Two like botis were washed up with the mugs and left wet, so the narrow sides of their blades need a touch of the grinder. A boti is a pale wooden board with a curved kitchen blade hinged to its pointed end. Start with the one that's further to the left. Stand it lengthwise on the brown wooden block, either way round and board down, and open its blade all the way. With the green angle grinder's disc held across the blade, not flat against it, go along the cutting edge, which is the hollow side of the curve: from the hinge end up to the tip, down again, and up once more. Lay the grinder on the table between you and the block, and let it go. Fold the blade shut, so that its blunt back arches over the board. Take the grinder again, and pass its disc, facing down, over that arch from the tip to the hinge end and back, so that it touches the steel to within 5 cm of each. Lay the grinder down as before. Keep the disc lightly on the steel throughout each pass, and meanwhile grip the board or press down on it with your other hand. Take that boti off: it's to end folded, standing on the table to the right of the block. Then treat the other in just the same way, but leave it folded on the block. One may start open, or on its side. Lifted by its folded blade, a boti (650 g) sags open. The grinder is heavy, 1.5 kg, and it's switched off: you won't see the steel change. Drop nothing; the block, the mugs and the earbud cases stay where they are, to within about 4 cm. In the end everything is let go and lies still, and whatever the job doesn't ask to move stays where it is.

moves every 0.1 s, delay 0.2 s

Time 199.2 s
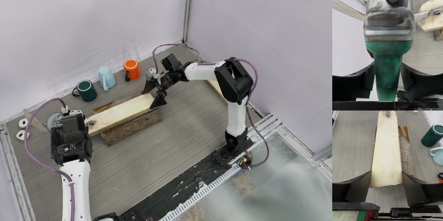C557 R479709399417534456453501588084 L409683331436564543577554534062

L479422494497493521490
L482431494496493518490
L483438493495493517490
L485445493496494514490
L486449494497494511490
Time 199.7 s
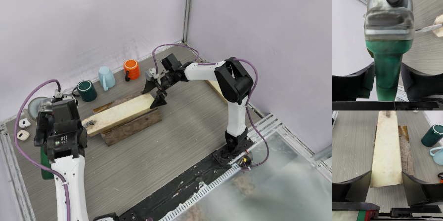C557 R479709399417534456453501589084 L405662332427553543568566533062

L508469499498497506490
L530488505498499501490
L547501509499502499490
L554508513499505497490
L532502507
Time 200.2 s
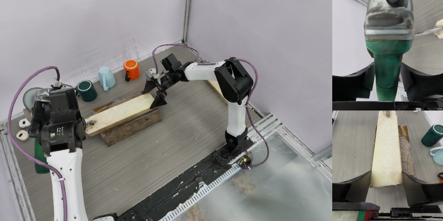C557 R479709399417534456453501589084 L406650333426551543566569530062

L508494499501494503490
L491487493502490506490
L485483491502489508490
L485483492502491509490
L485483493502491509490
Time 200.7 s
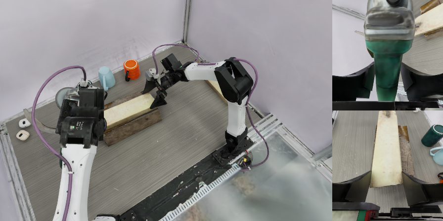C557 R479709399417534456453501589084 L424657338438560551576562520062

L486484493501492509490
L486486493500492509490
L487490493500493509490
L489493493499494508490
L491496494499495506490
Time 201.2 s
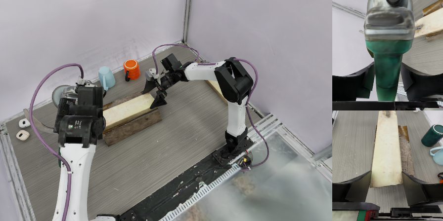C557 R479709399417534456453501589084 L423654338436558550574563523062

L493497495499496505490
L496499496499497503490
L497500498
L499502499
L500502499
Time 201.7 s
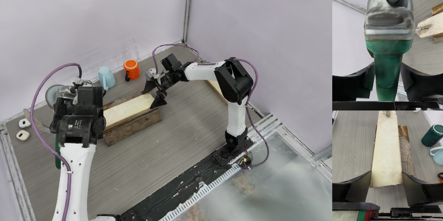C557 R479709399417534456453501589084 L420652337430554547570567526062

L501503500
L501503500
L501503500
L501502500
L500502500
hold
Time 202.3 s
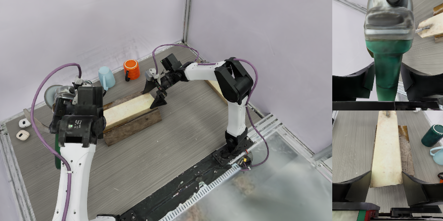C557 R479709399417534456453501589084 L420652336429553547569567527062

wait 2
L521514486496507493490
L541527472492513486490
L556534467491519481490
L566535465492524477490
L569535486498529473490
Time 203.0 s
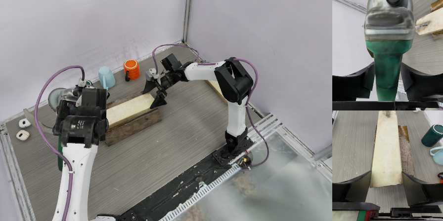C557 R479709399417534456453501589084 L422654335431555546570567525062

L571537507502532471490
L572545521502534469490
L576548530502537468490
L580546532503539467490
L583540531504540465490
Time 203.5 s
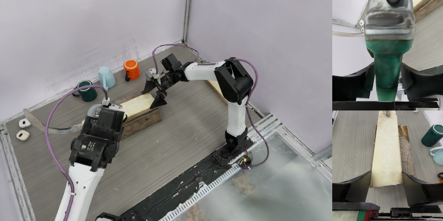C557 R479709399417534456453501589084 L443670330462572558588548497062

L584537529504540464490
L584536529504540463490
L586534527504541462490
L587533525504541461490
L584532522504540461490
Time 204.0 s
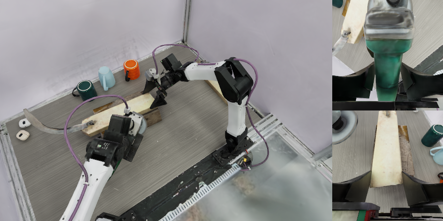C557 R479709399417534456453501589084 L461693336500583556591523466062

L581529518504538461490
L571527514505533465490
L562525512506528469490
L552524508507522473490
L545524505507519475490
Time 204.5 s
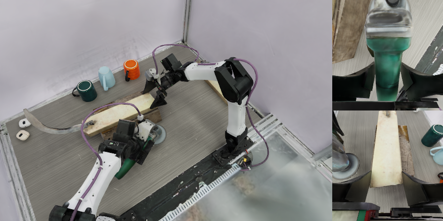C557 R479709399417534456453501589084 L474716341528584547584502446062

L542520501506517476490
L542515498504517477490
L542507498504517477490
L542506493501517477490
L540508487498517478490
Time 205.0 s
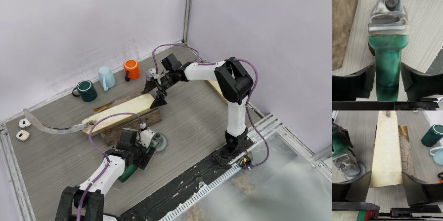C557 R479709399417534456453501589084 L475731342531582548583501444063

L539509483496517479490
L537513477493517480490
L535517472490516481490
L533521465486516482490
L531526459483515483490
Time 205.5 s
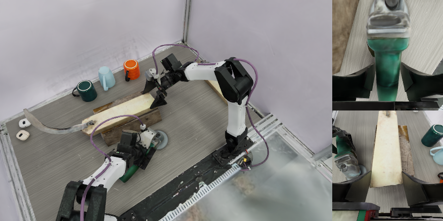C557 R479709399417534456453501589084 L475734344532580550583502444063

L528530452480515485490
L526535445477514486490
L521541431470513488527
L516550415463512490527
L516532416463512490525
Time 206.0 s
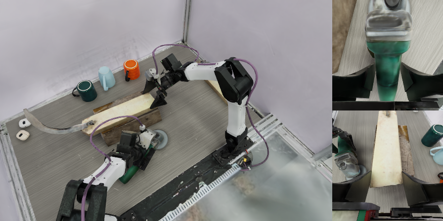C557 R479709399417534456453501589084 L475735343532581550583501445063

L516510415463512490500
L518485420464511489500
L519468425466511488500
L515468433472504483500
L510478435476498479500
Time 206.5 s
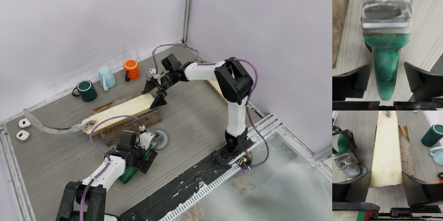C557 R479709399417534456454501589084 L474732341530584545583500445088

L502498440482491474500
L498511450489487470500
L498524451491486467500
L502528454492488466500
L504523461495489465500
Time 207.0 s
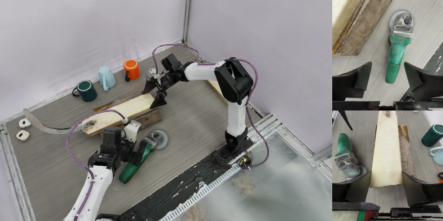C557 R479709399417534456454501589084 L464714342525572564593500464088

L507520466497490465500
L507522469498491464500
L508524472499492464500
L507526476500492464495
L507527479501493464495
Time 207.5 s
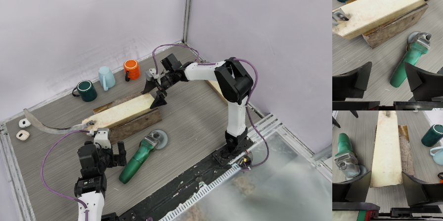C557 R479709399417534456454501589084 L447710341510553584599488496088

L503528483503491465495
L499529486504489467500
L494527490505488469500
L487523495507487472500
L481516497509486476500
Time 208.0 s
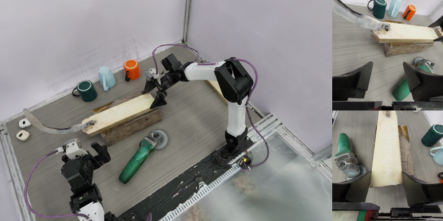C557 R479709399417534456454501589084 L427704339480529594589465529083

L479514498510486478500
L475508503510489481500
L470505509510492483500
L469507518505500487500
L471504525502507491500
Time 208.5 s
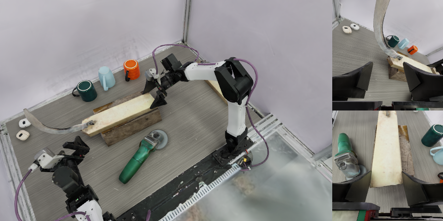C557 R479709399417534456454501589084 L405691338446504584570446547083

L492515523497514492500
L513532518492518491500
L530548515488521488500
L533557514485521486500
L533560514484521485500
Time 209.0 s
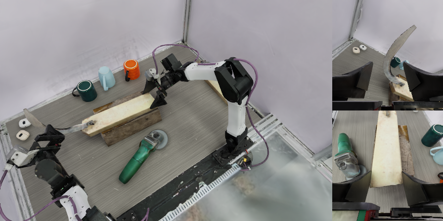C557 R479709399417534456454501589084 L387677341434488574565441548083

L533561514484521485500
L532560514484521485500
L532557513485520486500
L530546512487519488500
L527531511491517491500
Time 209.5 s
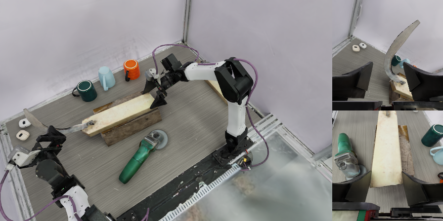C557 R479709399417534456454501589084 L388681342435492576564441549083

L523520510494515494500
L519513509496513495500
L516509507497511497500
L512505505499508498500
L509501504500506499500
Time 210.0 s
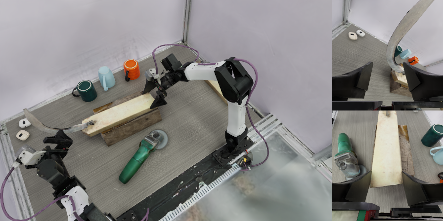C557 R479709399417534456454501589084 L392690343443504582564439548083

L505498503501504500500
L502498501
L500498500
L499498500
L498498499
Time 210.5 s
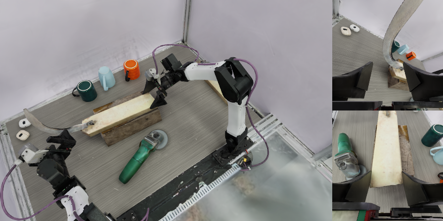C557 R479709399417534456454501589084 L395691345449506586566438544083

L498498499
L498498499
L498498499
L498498499
L498498499
L498498499
L498498500
hold
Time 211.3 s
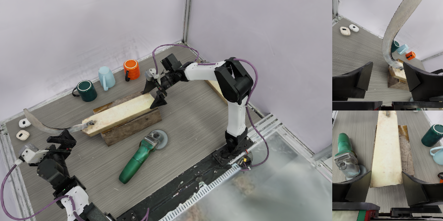C557 R479709399417534456454501589084 L396691345449506586566438543083

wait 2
L491500515
L484501530499500501500
L480499540
L482488542502501504500
L494473534502501509500
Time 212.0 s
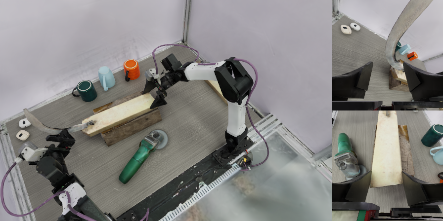C557 R479709399417534456454501589084 L393695349449510585564438545083

L506466528500502512500
L522457525496504518500
L532454523491505522500
L539453522488505527500
L546449524487508532500
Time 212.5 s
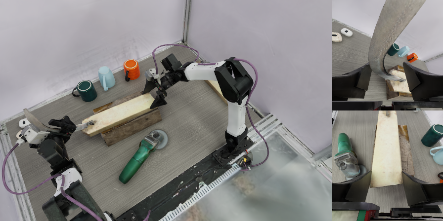C557 R479709399417534456454501589084 L393691361451508587570444545083

R498500498 L557450530489513535500
R497500498 L565456534488516535500
R497500497 L572469536488518534500
R497500497 L575480536487519533500
R497500497 L573494534486518533500
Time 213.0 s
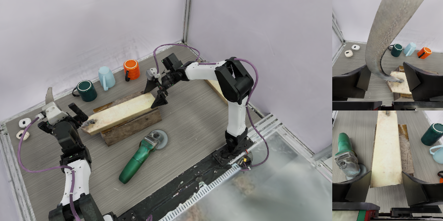C557 R480709400417534456454502589084 L402680367448507585582478553083

R498500499 L569508533484516533500
L564522533484514533500
L563532532483514533500
L559543529483513533500
L554551525482512534500
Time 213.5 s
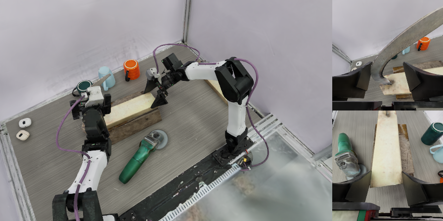C557 R480709400417534457455502589084 L427674380460498592589524539083

L545560521482511534500
L538566516483510535500
L528567510484508533500
L521565506485507531500
L510544501487504522500
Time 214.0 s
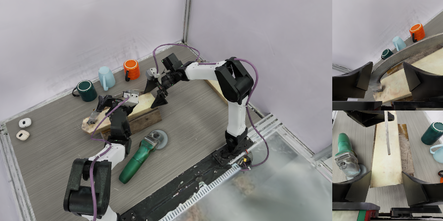C557 R480710400417534457455502589084 L445688390473496596575561523083

L506529498488503513500
L503514493486502507500
L502500490487501504500
L507499471488501502500
L512497453491501501500
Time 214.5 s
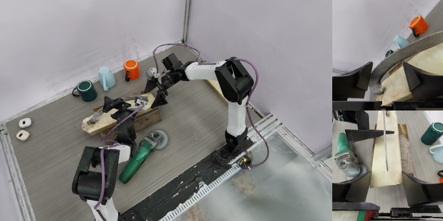C557 R480710400417535457455502589084 L447693392475493597561576521083

L519498441490503498500
L523497441489505494500
L522498452483507489500
L521506460477509485500
L521517467471511483500
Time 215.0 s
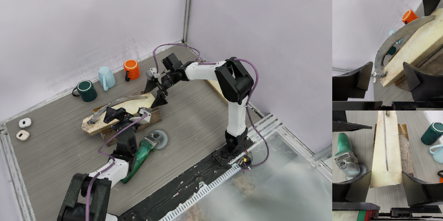C557 R480709400417535457455502589084 L452692376479504598561579510083

L526524470467514481500
R498495500 L529524469466516480500
R496490499 L530522466465517479500
R496488499500500500514 L529520463465516479500
R496486499500500501506 L528517461466516478500
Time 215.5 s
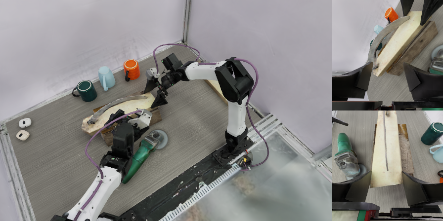C557 R480709400417535457455502589084 L459690364495532594576563483083

R497476500501499501505 L530517459466516478504
R498466499 L530516458467516477500
R501460499500498503500 L531522457467517477505
R504458500501498504500 L532530457467517477500
R512462502501498504500 L528545462471515481500
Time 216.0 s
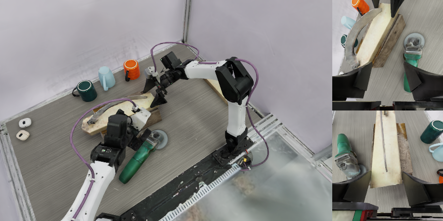C557 R479708401417537458456503590088 L466694356517558580582537456086

R519465504501498504500 L525551468478512484500
R524472505501497504500 L519555477486508489500
R528477507501497505500 L513558484491506492500
R521479502500496506500 L510535494497504494500
R513478496500495507500 L508513501501503495500
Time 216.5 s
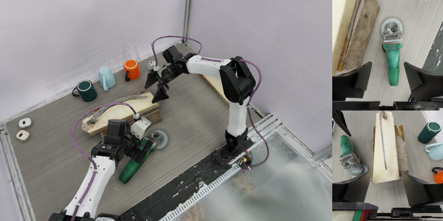C557 R481702403417539459457504590088 L472710346538574556579505440088

R506476492500495507500 L508495505504503495500
R503475492500495508500 L507493503503502495500
R502474493500495508500 L507496499501502496500
R501474494500496508500 L506497496499502496500
R501475495500496508500 L505498495499502497500
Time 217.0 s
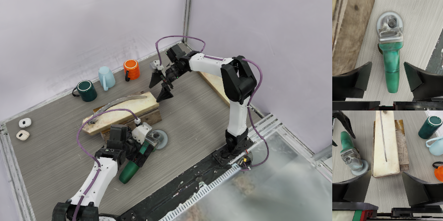C557 R486703405418540459457505590088 L473720345540574554579502438088

R501481496500497506500 L504499495499502498500
R501490498499498504500 L502499496
L500499497
R500504499 L499499498
R500505500 L499500498
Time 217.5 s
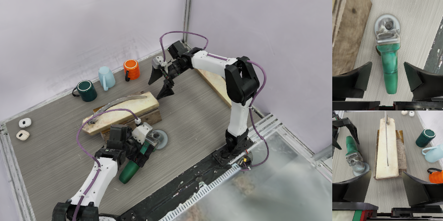C557 R487696404417534456454500589088 L475719345544573553578500437088

R500505500 L499501498
R500505500
R500505500
R500505500
R500505500
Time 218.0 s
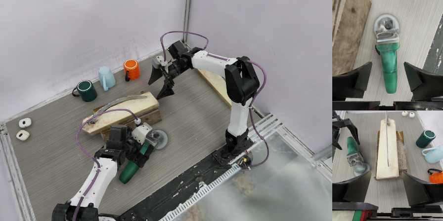C557 R487696403417534456453501588088 L475719345544573553577499437088

R500505500
R500505500
R499506502494502496491 L500515498500496500500
R497508503487503493491 L500530495500493500500
R496509504482503491483 L500542496500493500500
R495506506479504490489 L500542505502495501500
R495501505478504490483 L502532514505497501492
R496498503477504491490 L502526516506498501492
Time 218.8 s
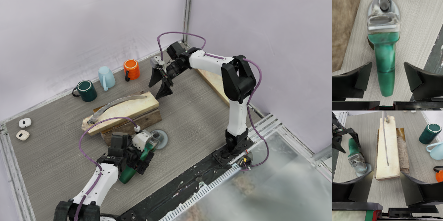C557 R486699404418534454456512589073 L474729339542575551580496440088

R498496501482503494493 L502513515507498500494
R500496499487502496500 L502503515507499500500
R501494498492501498500 L502499514505499501500
R500492499495500500500 L501499511504499501500
R499493500497500501500 L501501508
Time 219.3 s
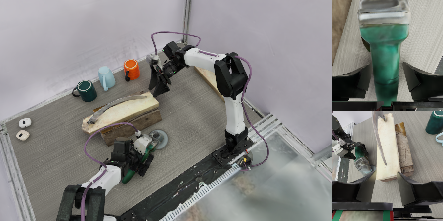C557 R484700406419533451461533586060 L474737341541574553581497441080

R499493501 L501501507
R499495501 L501501505
R500497501 L500501504
L500500503
hold
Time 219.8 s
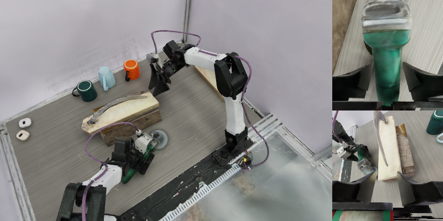C557 R484698406419531451461535585060 L474738342540573555581499442080

hold
hold
hold
L500499500500500500460
L500499500500500500460
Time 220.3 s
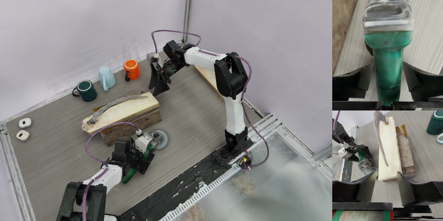C557 R484698406419531450461535585060 L474738343540573556581500442080

L500499500500500500460
L500499501500500500460
L500499501500500500460
L500499501500500500460
L504483515507501498490
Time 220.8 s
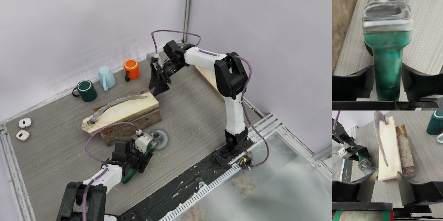C557 R484698406419531450461535585060 L474738343540573555581499442061

L508468528515502496490
R498502501494501497490 L512449539522503494490
R497503503488502494490 L515431550529504492490
R495504504482503492483 L517415553532505491490
R496503504479503491489 L518400556535506490490
R497501502477504490483 L518387552528504494490
R497499501477504490489 L518374549522502497490
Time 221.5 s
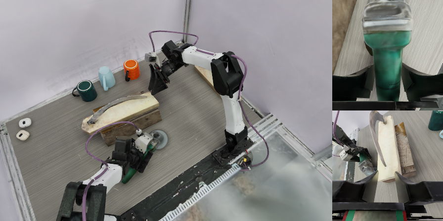C557 R483700407419531449464543583048 L474738343540574554581499442061

R497499500477504490483 L518365547517500500490
R497499500476504490489 L518366542514499501490
R497499501476504490483 L514375532508497502490
R497499502476504490490 L511389520502495503490
R497498502476504490483 L508405511495494504490
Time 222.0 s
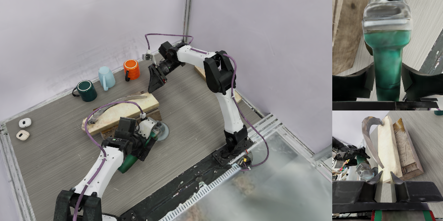C557 R481702409420526446475568569019 L476714347532582547582501442061

R497498501476504491490 L506416505491493505490
R499496500482503493500 L504435504497495502490
R500495499488502496500 L503449504505497498490
R500493499494501498500 L503460504511498495490
R500492499496500500500 L503464506512499495490
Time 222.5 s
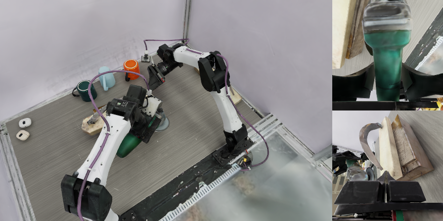C557 R479704411421522443486585551000 L478692349519594530585499447061

R500493500 L506462513515500494490
R500494500 L508461519518500493490
R500497499 L509461521519500492490
L508466518517500493490
L506474513514501494490
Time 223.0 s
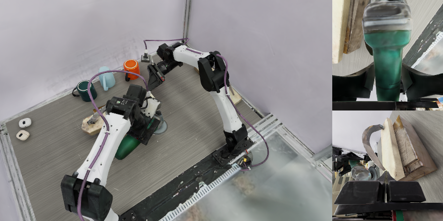C557 R479702411421520443487587548000 L477691346517595525586498448061

L505480509511501495490
L504488507507501496490
L505495507504501497490
L504500507
L504502507
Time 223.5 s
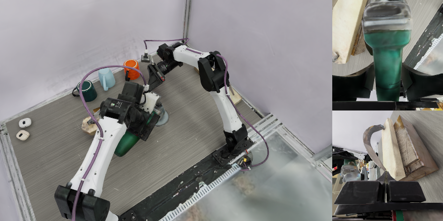C557 R479701410421519442487587547000 L478683348521590537586501448061

L502502506
L502503504
L501503503
L500503502
L500504501
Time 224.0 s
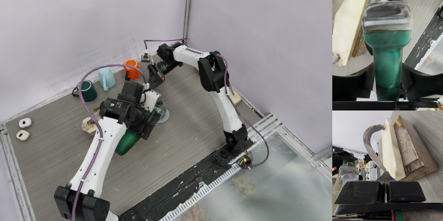C557 R479701410421519442487587547000 L479682350523589539585501448061

L500504501
L500504501
L500503501
L500503501
L500503501
L500503501
L500503501
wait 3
